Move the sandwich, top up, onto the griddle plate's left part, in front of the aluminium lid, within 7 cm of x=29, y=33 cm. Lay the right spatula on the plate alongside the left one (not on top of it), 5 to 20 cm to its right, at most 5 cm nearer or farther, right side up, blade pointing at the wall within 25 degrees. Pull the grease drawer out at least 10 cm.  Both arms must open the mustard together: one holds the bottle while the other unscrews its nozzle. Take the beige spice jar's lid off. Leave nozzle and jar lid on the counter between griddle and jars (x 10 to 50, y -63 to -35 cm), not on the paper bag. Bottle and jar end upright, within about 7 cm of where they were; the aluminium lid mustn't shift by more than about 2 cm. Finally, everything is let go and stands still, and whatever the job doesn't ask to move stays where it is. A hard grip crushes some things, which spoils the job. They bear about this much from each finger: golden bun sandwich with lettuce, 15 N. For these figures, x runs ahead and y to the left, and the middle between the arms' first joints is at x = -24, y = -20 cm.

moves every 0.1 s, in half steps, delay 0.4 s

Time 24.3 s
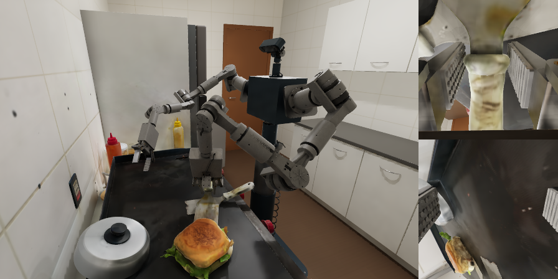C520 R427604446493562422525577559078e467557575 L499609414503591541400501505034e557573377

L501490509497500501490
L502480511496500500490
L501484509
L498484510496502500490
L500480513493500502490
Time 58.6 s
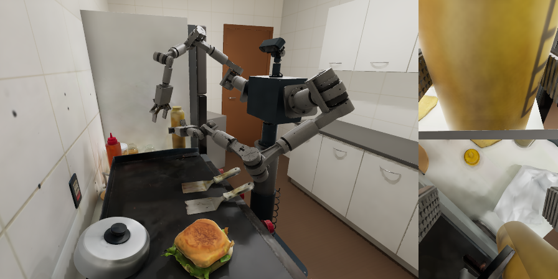C520 R434567536472595515547500588077e476466587 L453587540457518589590500544072e537576411

R502496501
hold
hold
hold
hold
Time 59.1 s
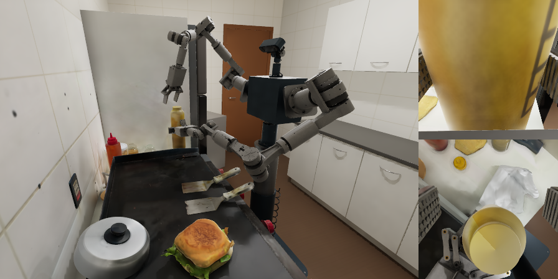C520 R444552541468593518552501586077e485454594 L453587540457518589590500544072e537576411

R510500495
R521502491
R523502489
R521500489
R519500490
R516502491
R516502491
R510500495
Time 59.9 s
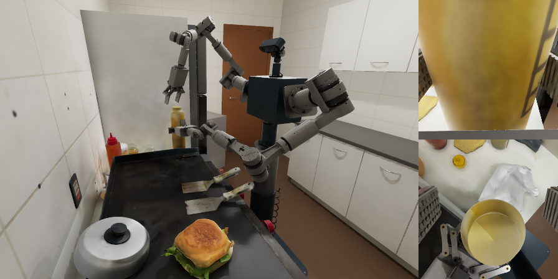C520 R446552540468593519552501585077e486454592 L453587540457518589590500544072e537576411

R505506498
R503510497
R505510498
R504510500
R504510500
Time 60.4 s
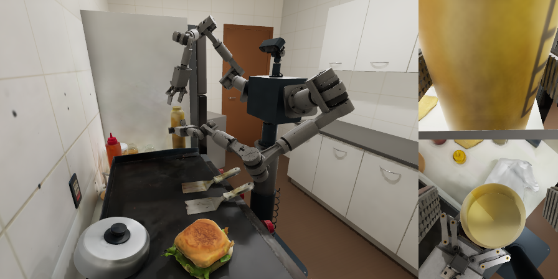C520 R450553538468593518552501586077e487454590 L453587540457518589590500544072e537576411

R503508497
R503508497
R503508499
R502506501
R503504499
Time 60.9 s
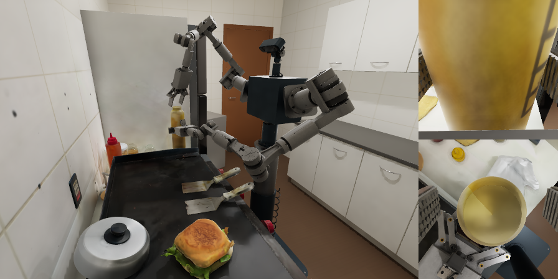C520 R452555537468593518552501586077e487454590 L453587540457518589590500544072e537576411

R503504499
R503506499
R503506499
R501504498
R501504498
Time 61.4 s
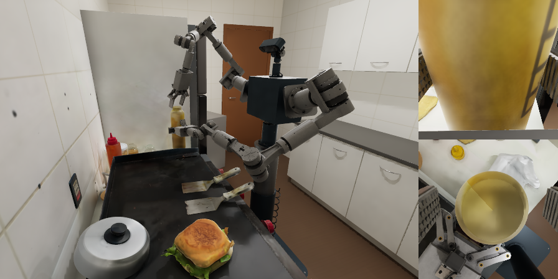C520 R452557537468593518552501586077e487454589 L453587540457518589590500544072e537576411

R502504501
R502504501
R503504499
R503506499
R501506498
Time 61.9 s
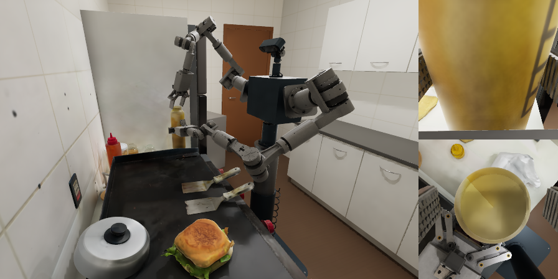C520 R453558537468593518552501586077e487455588 L453587540457518589590500544072e537576411

hold
R500500500500500500492
R500500500500500500492
R500500500500500500484
R500500500500500500484
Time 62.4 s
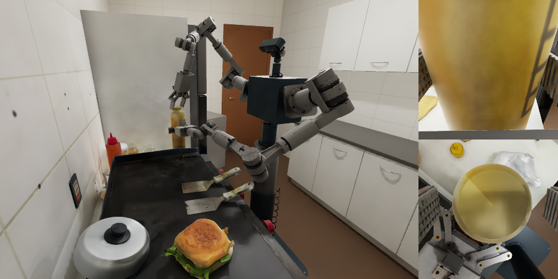C520 R453559537468593518552501586077e487455588 L453587540457518589590500544072e537576411

R500500500500500500484
R500500500500500500484
R500500500500500500484
R502500501500500500484
R500500500500500500484
